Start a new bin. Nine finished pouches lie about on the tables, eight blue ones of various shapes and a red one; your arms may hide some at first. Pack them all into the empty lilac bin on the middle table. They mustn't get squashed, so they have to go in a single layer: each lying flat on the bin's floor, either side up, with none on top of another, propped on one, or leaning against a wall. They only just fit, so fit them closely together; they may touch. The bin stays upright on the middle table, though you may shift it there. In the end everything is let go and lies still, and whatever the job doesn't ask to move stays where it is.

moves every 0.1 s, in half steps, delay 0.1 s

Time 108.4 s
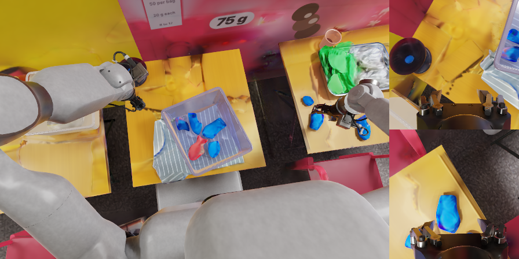C577 R640762329502600509407499536082e646626255 L443722333497598520566517427068e425573270

R520516503502488498500
R514514500500492498500
R508514501
R508514501500498498500
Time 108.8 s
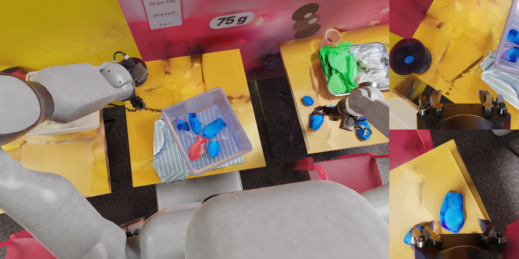C577 R644765329502599510404499527082e645627257 L443722333497598520566517427068e426573270

R510514501502496498500
R506514499e493492519
R508510499500498498500e493490519
R506502503
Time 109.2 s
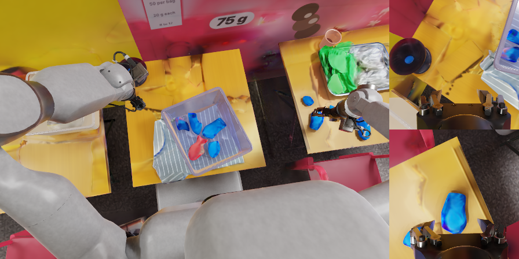C577 R645768329503599511403500525082e644627259 L443722333497598520566517427068e426573270

hold
hold
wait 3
R500518502
R502532502
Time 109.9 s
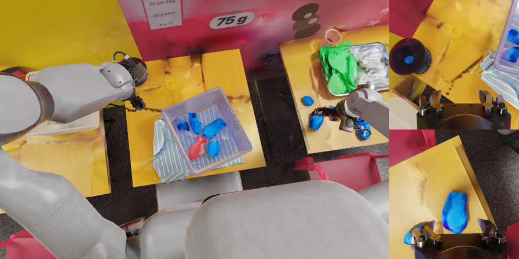C577 R645769330503599512403500524082e643626261 L443722333497598520566517427068e426573270

R503536496
R507528497
R504522499
R504518499e486496528
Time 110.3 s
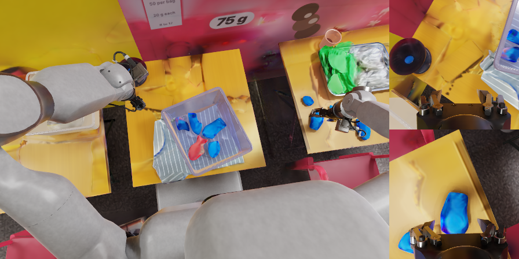C577 R645775331503599512403500524082e641628266 L443722333497598520566517427068e426573270

R503516496e486494528
R504512499
R502512500
R502514498
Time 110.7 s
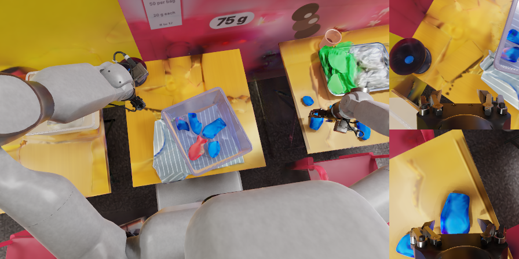C577 R645778331503599512403500524082e638628271 L443722333497598520566517427068e426573270

R502512498
R502506498e492496513
Re494494511
hold
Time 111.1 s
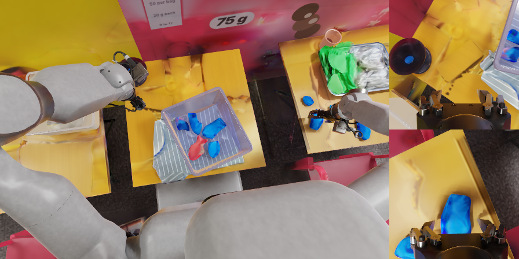C577 R646780331503599511403500524082e637629273 L443722333497598520566517427068e426573270

hold
hold
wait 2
R500500498500498500460
R500500498500498500460
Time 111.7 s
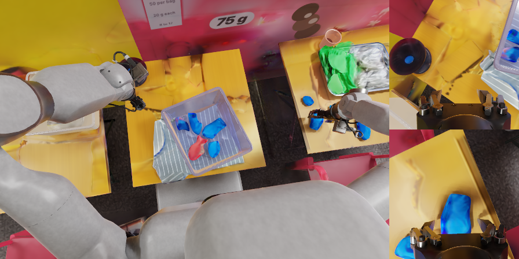C577 R646779331503599511403500524077e637628274 L443722333497598520566517427068e426573270

R500500498500500500460
R498500500500500500477
R498500500500500500487
R498500500500498500487
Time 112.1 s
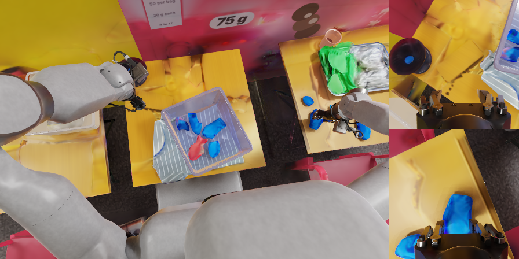C577 R646779331503599512403500524043e637628273 L443722333497598520566517427068e426573270

R500500500500500500487
R498478500
R498456500
R472432500
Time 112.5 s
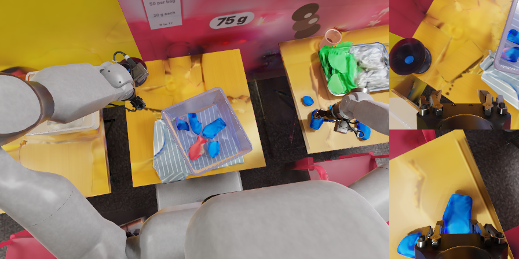C577 R646776331504599511403501524043e638627271 L443722333497598520566517427068e426573270

R442416498500502502490
R405420500501502504490
R389430502503504505490
R423460501
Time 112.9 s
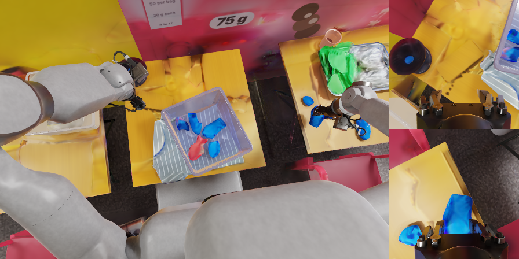C577 R635761329505599511404502527043e644622259 L443722333497598520566517427068e426573270

R469486502e500492500
Re497492508
hold
hold
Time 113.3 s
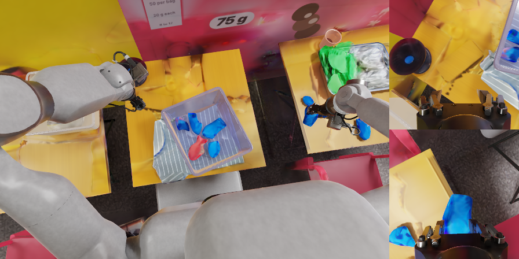C577 R629758329503599512404500527043e645621257 L443722333497598520566517427068e426573270

hold
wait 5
R472488498
R446476496500502500490
R430470498502504502490
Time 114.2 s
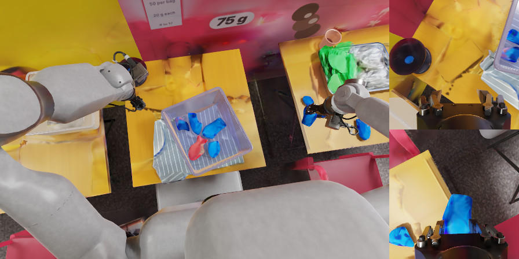C577 R627757329504599512404500527043e645621257 L443722333497598520566517427068e426573270

R432470498
R432470496502502502490
R432470496504502503490
R432468496504502501490
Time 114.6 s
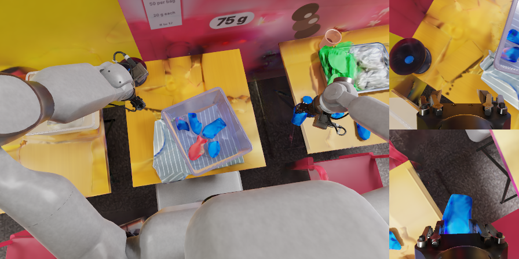C577 R612750328503599513405499531043e645620256 L443722333497598520566517427068e426573270

R432470494502504500490
R430470498
R432470498502502502490
R434470496
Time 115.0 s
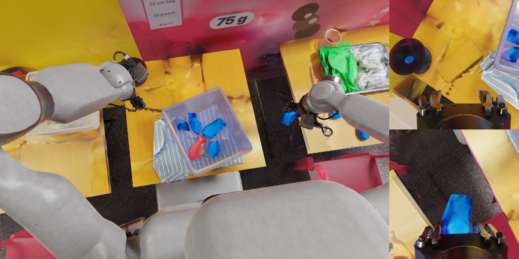C577 R600745327503599513406498533043e644618259 L443722333497598520566517427068e426573270

R436470495500502500490
R434470496500502500490
R434470498502502500490
R434472496
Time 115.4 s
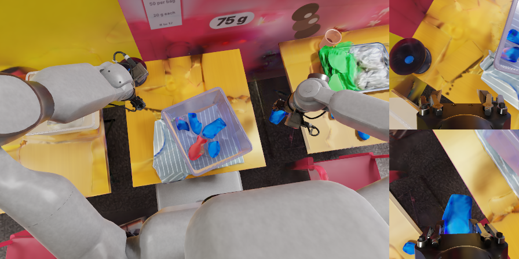C577 R585738326502599514407497536043e640614265 L443722333497598520566517427068e426573270

R434472493500502500490
R434474493500504500490
R434474494
R434474494502502500490
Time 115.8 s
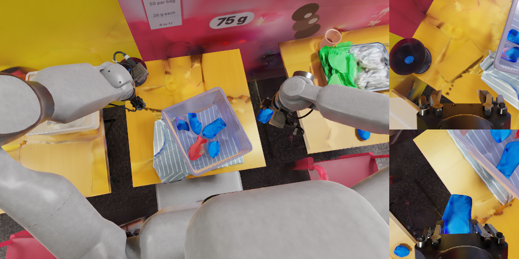C577 R573733326503599514408497539043e636611273 L443722333497598520566517427068e426573270

R434474494
R432478492500502500490
R434480494500504500490
R434482496
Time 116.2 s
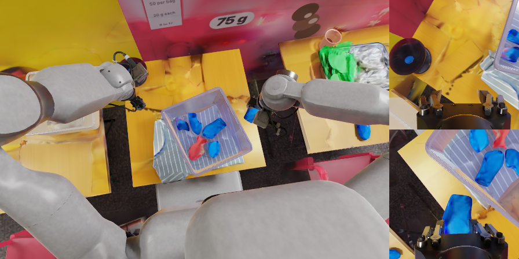C577 R559728324503599515409496541043e628607281 L443722333497598520566517427068e426573270

R432482496502502500490
R432486496502504500490
R432492494
R431498500500504500490
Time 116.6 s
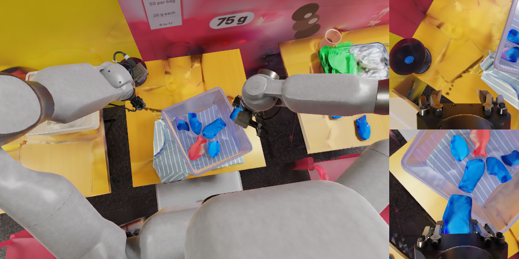C577 R545725323503599516410496543042e619604291 L443722333497598520566517427068e426573270

R433500504
R434510507500504500490
R434518509500506502490
R441532514500506502490
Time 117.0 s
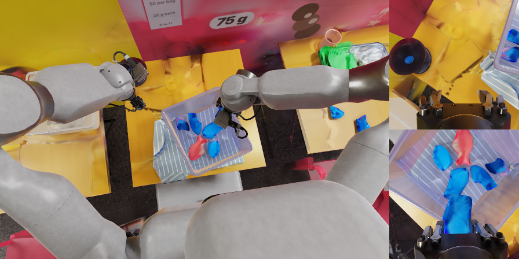C577 R529726323503599515411496546042e605606301 L443722333497598520566517427068e426573270

R449540519500506502490
R464552523500506502490
R474560527500506502490
R486566526498506502490
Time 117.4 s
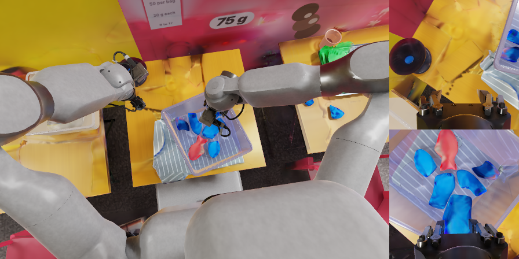C577 R519735326502599515413494549042e595612307 L443722333497598520566517427068e426573270

R494568525
R501570522500504500490
R501572518500504502490
R504572515
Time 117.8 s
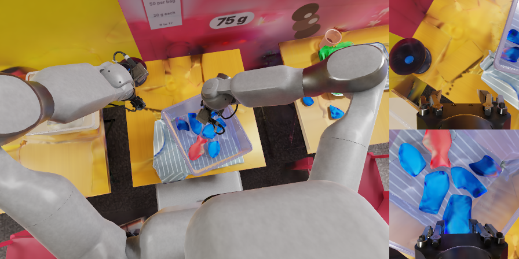C577 R517749330501599514414493551042e590621310 L443722333497598520566517427068e426573270

R506566511e477532509
R503544507e479518507
R505534507
R505534507
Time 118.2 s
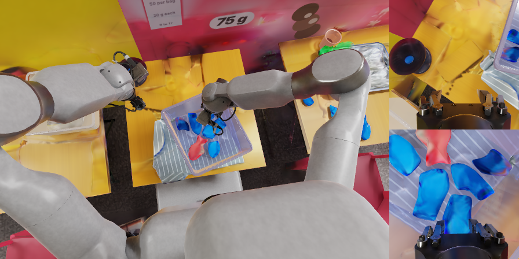C577 R517760332500599514415493552042e587627312 L443722333497598520566517427068e426573270

R507534505
R505526505
R503522505
R503518505e483500504
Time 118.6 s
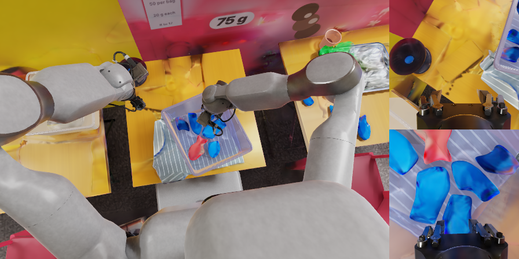C577 R518765332500599514415493552042e585630312 L443722333497598520566517427068e426573270

R503516505e483494506
R505512507
R505512507
R504514503
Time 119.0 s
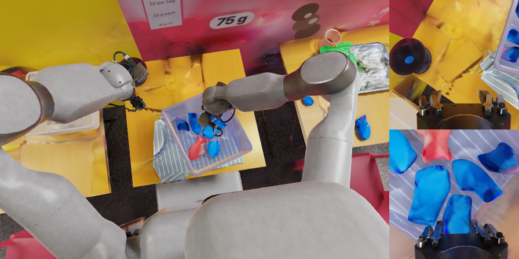C577 R518768333500599514415493552042e583631313 L443722333497598520566517427068e426573270

R502510502
R502506502e490496503
R502504502e490494503
hold
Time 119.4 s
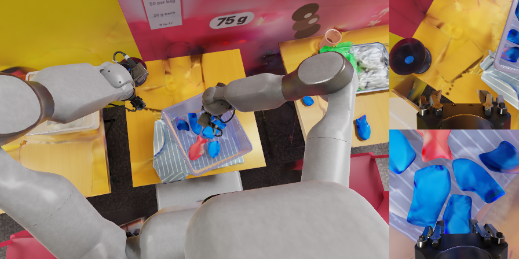C577 R518770333500599514415493552042e582631313 L443722333497598520566517427068e426573270

hold
hold
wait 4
R502500500500502500522
R502500500500502500522
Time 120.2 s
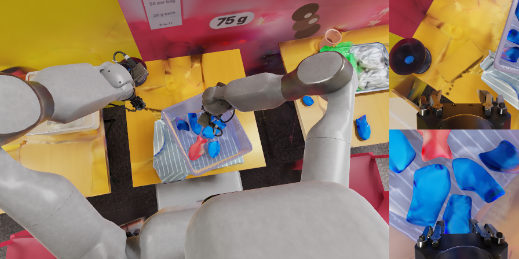C577 R518770333500599514415493552044e581631313 L443722333497598520566517427068e426573270

R502500500500500500516
hold
hold
hold
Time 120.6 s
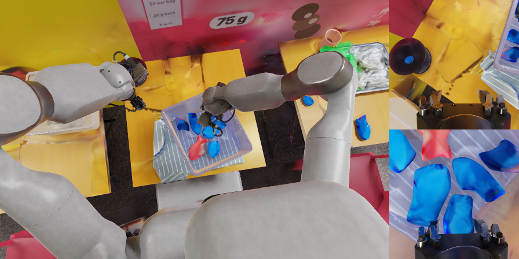C577 R518770333501599514415493552062e581631313 L443722333497598520566517427068e426573270

hold
R499478496
R499456494
R494418487498502500500
R489392480498504498500
R487380480500504498500
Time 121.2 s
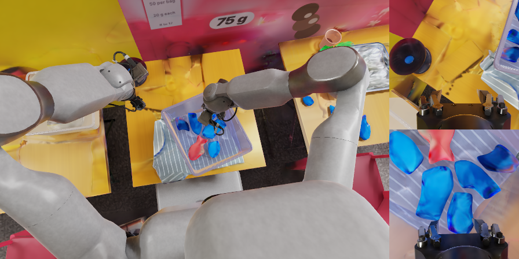C577 R520762331502599513416495553063e584625312 L443722333497598520566517427068e426573270

R492382473496506497500
R507394477496510497500
R516402484498510498500
R546426488497510495500e539440471
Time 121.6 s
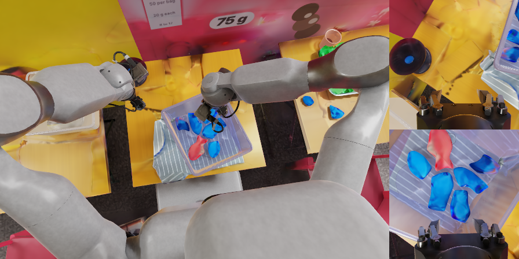C577 R520736327506599511419498559063e590609308 L443722333497598520566517427068e426573270

R563440497497510495500e550448465
R574468503498508498500
R568486506498506500500
R570498506498506498500
